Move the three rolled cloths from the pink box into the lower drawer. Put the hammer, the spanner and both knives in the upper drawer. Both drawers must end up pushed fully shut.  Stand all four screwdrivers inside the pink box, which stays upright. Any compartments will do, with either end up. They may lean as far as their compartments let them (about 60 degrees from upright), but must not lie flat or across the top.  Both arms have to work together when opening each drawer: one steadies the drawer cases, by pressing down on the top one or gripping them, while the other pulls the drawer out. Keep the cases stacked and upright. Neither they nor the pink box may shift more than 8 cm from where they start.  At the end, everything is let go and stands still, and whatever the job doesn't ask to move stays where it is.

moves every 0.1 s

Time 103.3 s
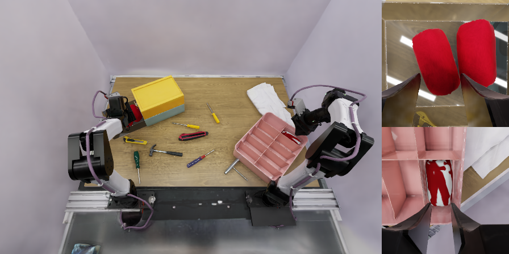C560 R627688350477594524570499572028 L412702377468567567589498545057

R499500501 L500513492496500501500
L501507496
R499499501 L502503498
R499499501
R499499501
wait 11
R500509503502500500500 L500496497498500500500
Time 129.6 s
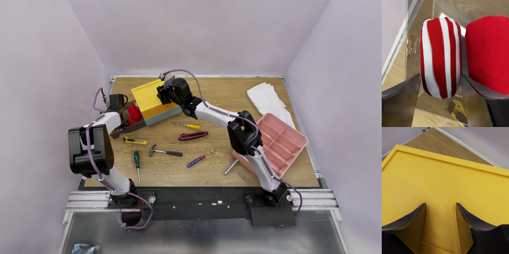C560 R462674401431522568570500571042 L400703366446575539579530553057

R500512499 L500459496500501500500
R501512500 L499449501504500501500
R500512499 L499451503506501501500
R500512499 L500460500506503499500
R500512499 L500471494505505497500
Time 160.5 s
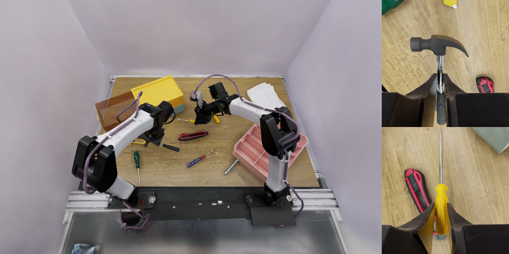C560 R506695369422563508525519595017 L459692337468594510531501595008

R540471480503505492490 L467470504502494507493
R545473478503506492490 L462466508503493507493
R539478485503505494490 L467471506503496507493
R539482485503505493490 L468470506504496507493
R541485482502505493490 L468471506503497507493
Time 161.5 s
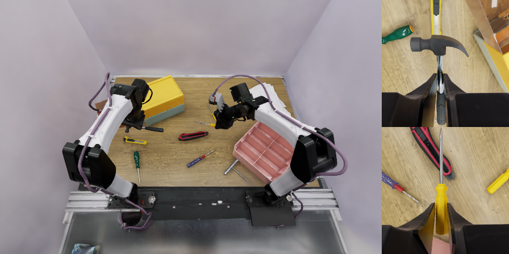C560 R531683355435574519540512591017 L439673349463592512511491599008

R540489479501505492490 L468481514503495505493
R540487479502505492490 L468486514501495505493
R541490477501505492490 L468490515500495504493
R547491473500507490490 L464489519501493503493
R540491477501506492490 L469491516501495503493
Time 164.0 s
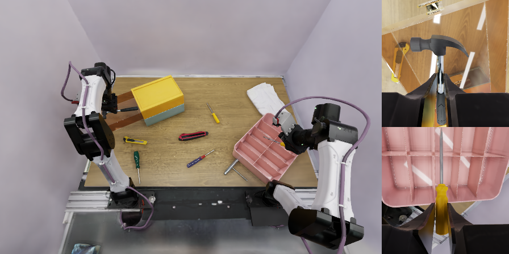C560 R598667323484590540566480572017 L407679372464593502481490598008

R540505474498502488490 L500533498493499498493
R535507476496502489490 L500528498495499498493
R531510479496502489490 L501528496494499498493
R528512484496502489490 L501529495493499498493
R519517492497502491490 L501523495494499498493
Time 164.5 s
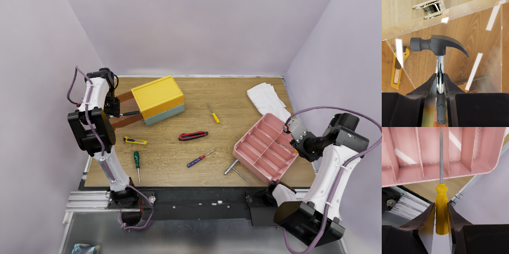C560 R612669315499592539568472567017 L406689372467594495481499598008

R512520501499502493490 L501517495496499499493
R506524508501501495490 L501510494498499499515
R504526511503501496490 L501506494499499500515
R503531513503502496490 L501505494499499500514
R503533514503502497490 L501504494
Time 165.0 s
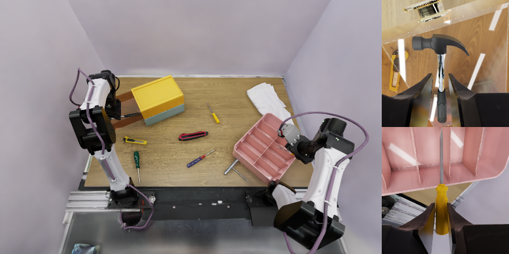C560 R612680317501593538567471569017 L407692372467594493481501598022

R503529513503502497490 L501502495
R503524511503503498490 L501499498
R503520509503503498490 L500498498
R502518507502502498490 L500497498
R502513504 L500496499
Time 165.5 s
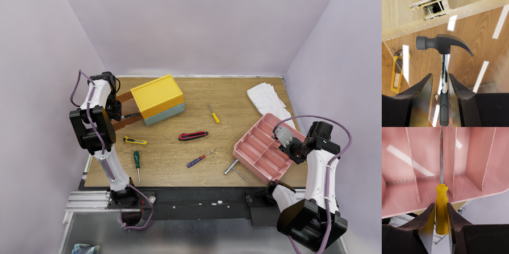C560 R612689320502592539567470568017 L407694371468594492481502598022

R501511502500502499490 L500496499
R501510501 L500495500
R499512499498501500490 L500496500
R499513497
R499513497498501500490
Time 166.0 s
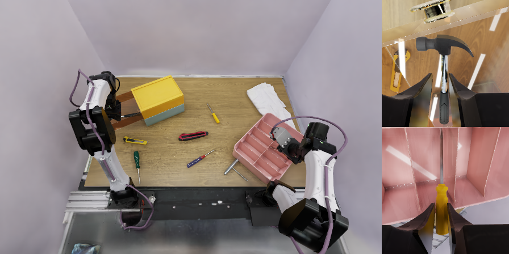C560 R611692321502592539566469568017 L407693371467594493480500598022

R499513497498501500490
R499510497
R500507498
R500505498
R501504498499501500515
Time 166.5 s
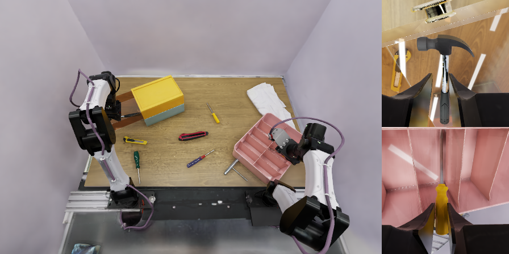C560 R611694321502593538566471569017 L407693371467594492480501598022

R500504497499501500515
R501504497499501500514
R500504497
R501503497
R501501498
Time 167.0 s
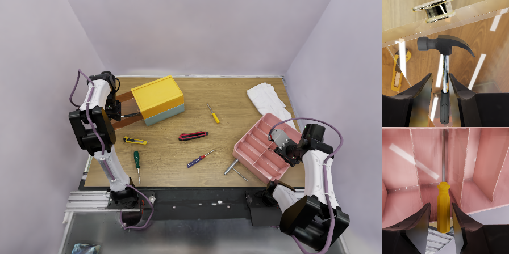C560 R610695320501593537567472569031 L407693371467594492480501598022

hold
hold
hold
hold
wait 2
R500496499499500500500 L500485499503500501500
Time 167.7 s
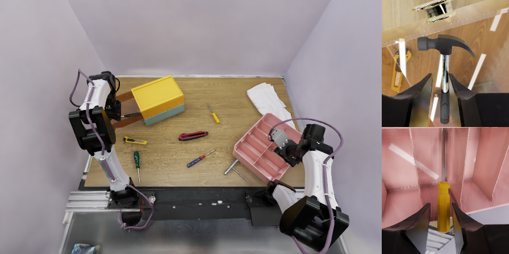C560 R611695320502593537567471569031 L407692371467594492480501598022

R499492498498500501500 L500471498505500502500
R499490498 L500466498506500502500
R499485499 L500455500510500503500
R500480501 L499450502513500504500
R501480502 L499460501510501504500
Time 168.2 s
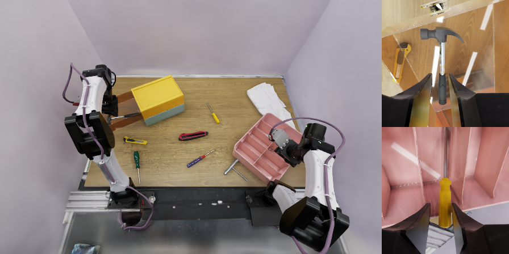C560 R610693319501593536567473569031 L407680371465594501480491598022

R499475499498500501500 L501470501507505504500
R498469495 L502481500503510504500
R501460498500500500500 L504487498501513504500
R503457500502500499500 L506487498501515504500
R502469499 L511486497502516504500
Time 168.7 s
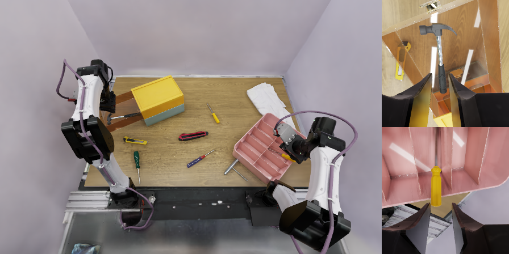C560 R611683319502593537568472568031 L407674371464593507486487598022

R499482499 L515487495502517505500
R497493498 L520491493502519505500
R498494499 L523493492502520505500
R499494501 L529495491503522506500
R499493502 L535494490504523506500
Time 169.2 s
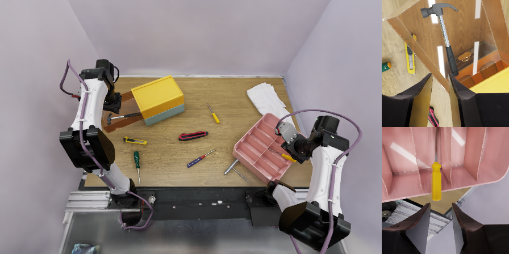C560 R611680319502593536568472568031 L417668366463591518509484598022

R500493502 L539496489504524507500
R500494503 L541497489505524506500
R499497502 L533500492504520506500
L533503492504519506500
L534504492504519506500
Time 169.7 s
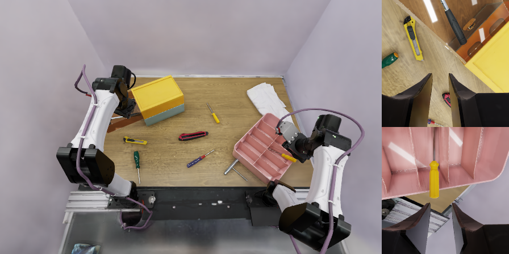C560 R611678319503593537567471568031 L432666359466589531535481592022

L534506492504518505500
L536505492504518505518
L536505492505518505518
L535507492504518505513
L537508491504518505500
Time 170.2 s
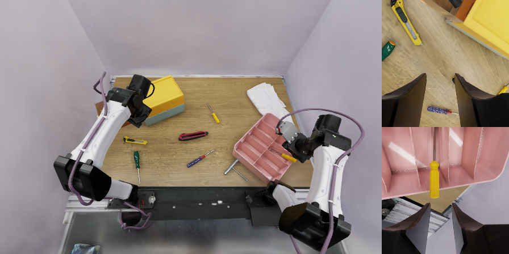C560 R611678319503593537567471568031 L448666353471587541556480581040

L537508492505518504500
L536508493505518504500
L538509493505518504500
L539509493505519504500
L538510494505518504500
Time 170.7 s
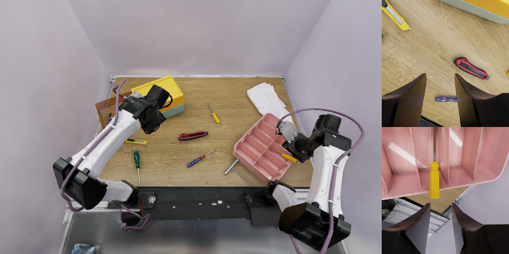C560 R611678319502593537567471568031 L463668347479584549573480565040

L539511492505519504500
L539511492506519503500
L538510493506518503500
L540510493506518503500
L541510493506519503500
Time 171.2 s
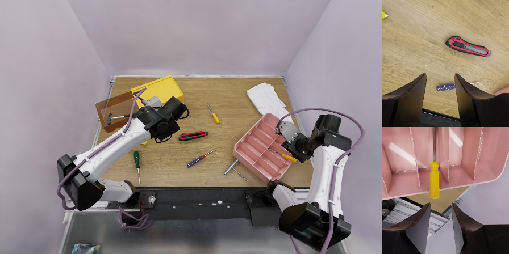C560 R611678319502593537567471568031 L478670341490582556587479545040

L540513493505519503500
L542517493505519504500
L543519493504519505500
L543520493504519505500
L544520492504520505500
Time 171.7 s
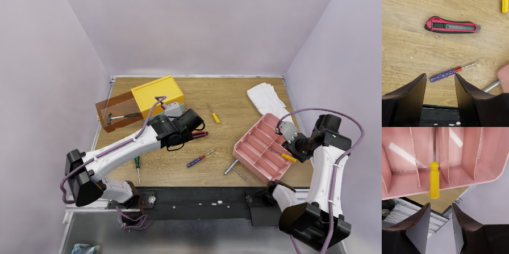C560 R611678319502593537567471568031 L493672335502580560595480523040

L545519492505520505500
L544519492505519504500
L546519491505520504500
L546518491505520504500
L546516491505520503500
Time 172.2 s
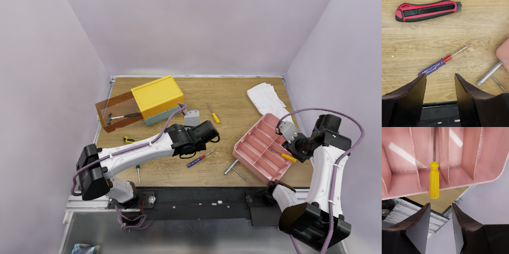C560 R611678319502593537567471568031 L507677329513579560599485499040

L549516491505521503500
L552513491506521502500
L552509491506521500500
L554510489505522500500
L554511488505523500500
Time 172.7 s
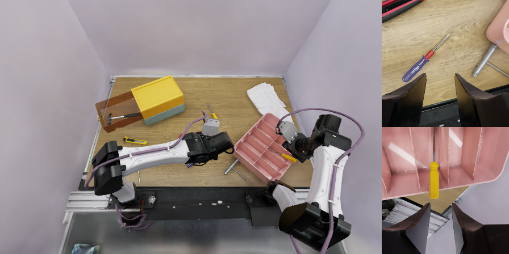C560 R611678319502593537567471568031 L521682324522578559597491476040

L552511488504522500500
L553514485503523500500
L554514484503525500500
L550513486503523499500
L548514485503523499500
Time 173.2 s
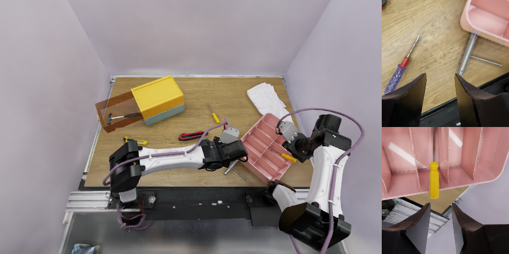C560 R611678319502593537567471568031 L535687319532577555589496454040

L543513487502522499500
L541512488502521499500
L536510490502518498500
L531511490502516498500
L528511491501515498500
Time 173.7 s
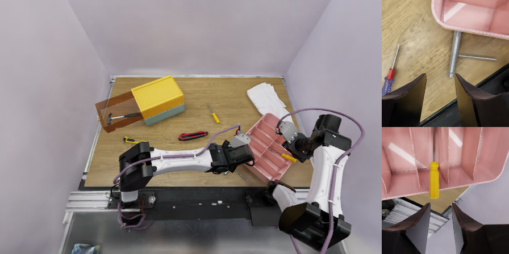C560 R611678319502593537567471568031 L543691316538578550580500440040

L526511492501514498500
L525510493501513498500
L523509493501512497500
L521509493501511497500
L518510494500510498500
